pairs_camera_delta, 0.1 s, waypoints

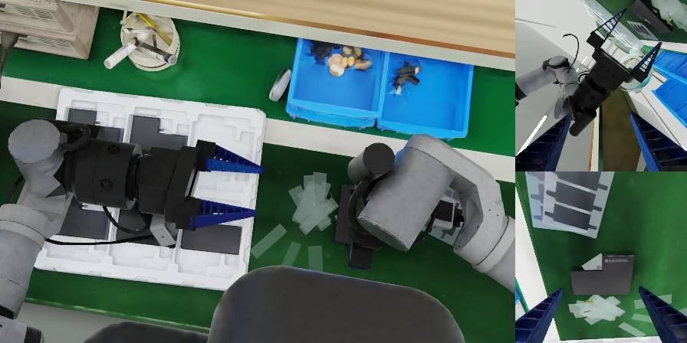R 149 62 1106, -1 15 99, -15 98 -15, 102. L -6 26 976, 99 16 -3, 13 -67 73, 79. Camera 1137, 0 -15 -99

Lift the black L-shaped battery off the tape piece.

R: position x=+0 y=+1 z=+5 rotation rx=-0.2 ry=+0.3 rz=+0.3 grip=+1 | L: position x=+0 y=+0 z=+0 rotation rx=+0.0 ry=-0.1 rz=+0.1 grip=+1
